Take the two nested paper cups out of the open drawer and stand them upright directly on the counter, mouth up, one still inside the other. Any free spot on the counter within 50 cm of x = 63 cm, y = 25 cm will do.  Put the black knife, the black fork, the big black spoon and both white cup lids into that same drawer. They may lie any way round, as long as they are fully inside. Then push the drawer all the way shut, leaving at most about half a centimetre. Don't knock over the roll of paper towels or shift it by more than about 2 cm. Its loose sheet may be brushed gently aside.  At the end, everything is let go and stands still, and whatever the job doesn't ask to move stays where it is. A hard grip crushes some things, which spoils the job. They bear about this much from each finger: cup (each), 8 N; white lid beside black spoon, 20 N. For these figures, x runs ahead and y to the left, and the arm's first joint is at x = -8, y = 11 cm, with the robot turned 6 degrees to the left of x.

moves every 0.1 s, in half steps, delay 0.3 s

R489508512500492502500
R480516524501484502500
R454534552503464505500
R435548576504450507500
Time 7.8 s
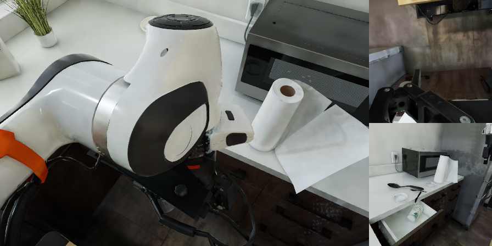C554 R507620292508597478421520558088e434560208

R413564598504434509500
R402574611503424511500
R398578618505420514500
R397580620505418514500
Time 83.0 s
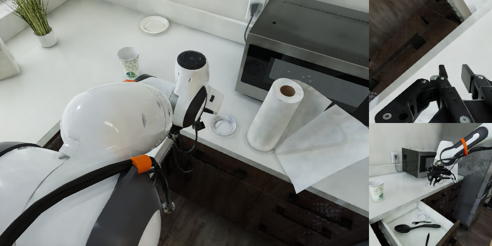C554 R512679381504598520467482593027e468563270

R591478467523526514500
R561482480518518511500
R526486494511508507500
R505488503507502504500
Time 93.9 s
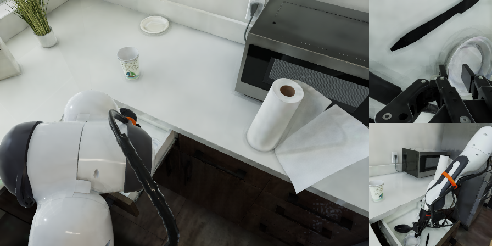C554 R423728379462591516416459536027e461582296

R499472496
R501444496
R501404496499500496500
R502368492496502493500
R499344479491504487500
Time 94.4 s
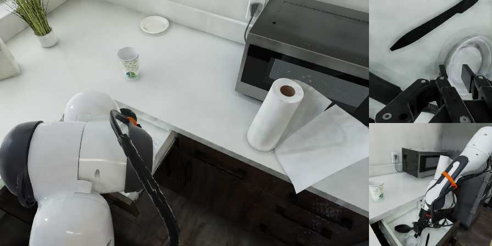C554 R423727379462591516416459535027e461581296

R500332467488506481500
R493354438487508476500
R485382414488510474500
R468426372487510472500
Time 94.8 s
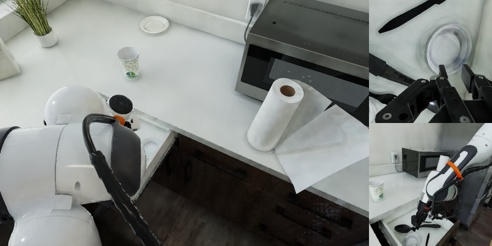C554 R423712382464592518415460535027e458574288

R455458342487512470500
R447482319487512470500
R445492311489514468500
R446494313493514469500
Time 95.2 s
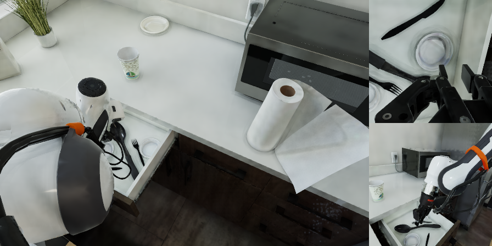C554 R417696374475596515412471538027e451564274

R447494317495514470500
R455508336497514470500
R463524352497514470500
R483558388498512477500
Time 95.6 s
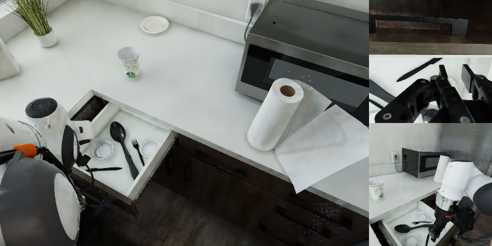C554 R405697349489599509410486542027e446558261

R495588420498510485500
R507616456500510492500
R507642481499508498500
R511642499496508499500
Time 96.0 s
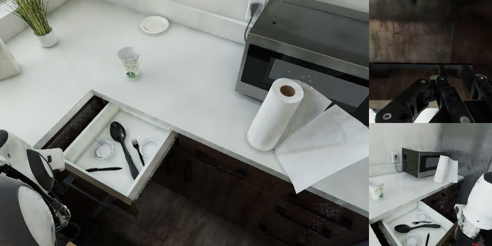C554 R396702328501600508410497544027e444557255

R512634511496508499500
R515594537499508498500
R521558557501506496500
R523528566503504497500
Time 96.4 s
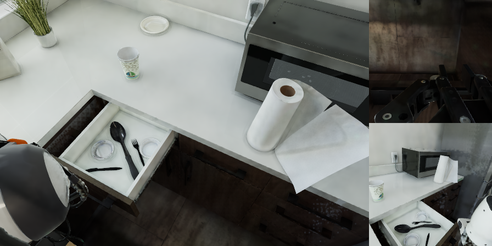C554 R397719323503600508411499545027e441562269

R525510564
R528504559
R534502554
R539504557501500494500
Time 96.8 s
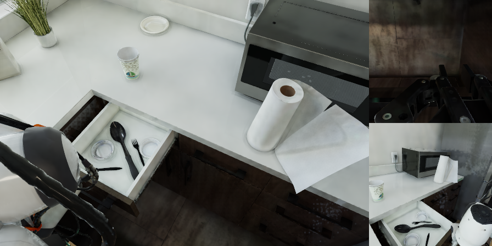C554 R399729329502600507412499547027e439569280

R541504558504500493500
R554504582506502491500
R566502607511502488500
R582500634514500487500
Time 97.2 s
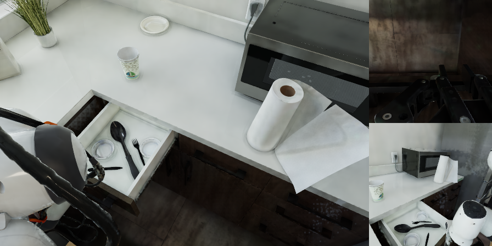C554 R402729335502600508412498547027e441570282

R592500651516500486500
R597500661517502484500
R599500663517502484500
R597500663517502484500
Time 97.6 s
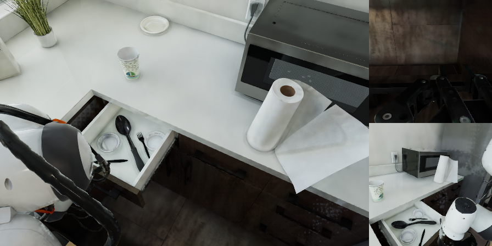C554 R407729345503599512412497547027e442572285

R597500661517500484500
R596500658517500482500
R596500658517500482500
R595500656517500482500
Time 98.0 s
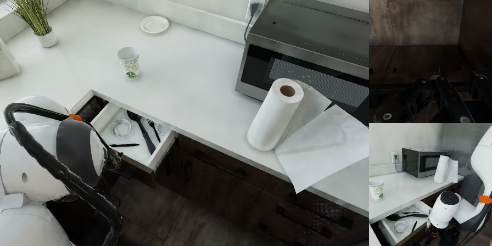C554 R418729365506598519412497547027e443577290

R593500654517502482500
R583500635515502483500
R575498618515502483500
R561498594510500486500
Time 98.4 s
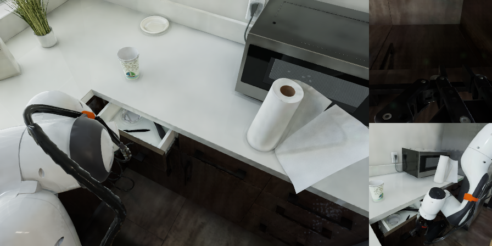C554 R428729383510596526412497547027e445582296

R551496575507500487500
R544494563505500489500
R542492556502500490500
R542492554502502490500
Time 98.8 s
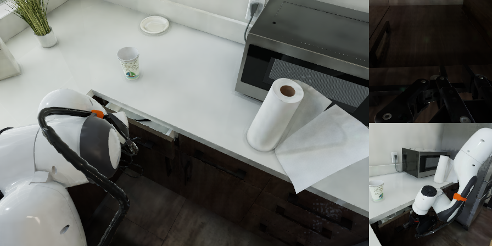C554 R435730397513594532412497547027e446588301

R540490553500502492500
R542490554500502492500
R542490554500502492500
R536490546502502492500
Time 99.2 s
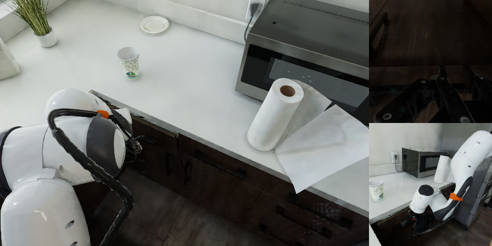C554 R437730402514593533411497546027e447591303

R532492537502502492500
R528492528500502492500
R525490523500502492500
R524490520500502492500
